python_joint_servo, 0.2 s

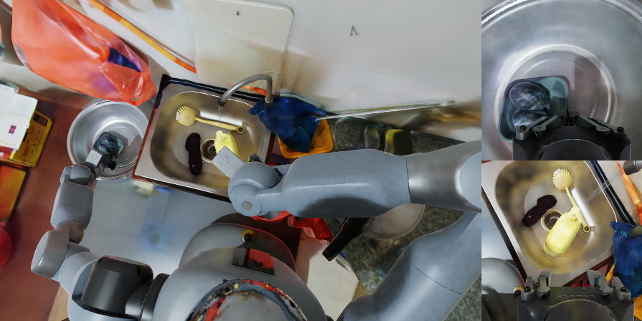R joints -120 -77 96 125 151 -34 53, 315 59 214, 29 12 -95, 86 -47 20, 55. L joints -116 48 153 -41 -9 1 28, 343 621 -249, 51 4 -86, -29 -94 -21, 4. Camera 150 30 1061, 21 5 -98, 23 -97 0
right.servo_j([-2.098, -1.351, 1.684, 2.186, 2.633, -0.587, 0.928])
right.gripper.move(0.055)
left.servo_j([-2.025, 0.838, 2.678, -0.712, -0.152, 0.022, 0.496])
left.gripper.move(0.004)

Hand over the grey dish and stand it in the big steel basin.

right.gripper.move(0.056)
left.servo_j([-2.024, 0.835, 2.677, -0.714, -0.154, 0.023, 0.497])
left.gripper.move(0.024)
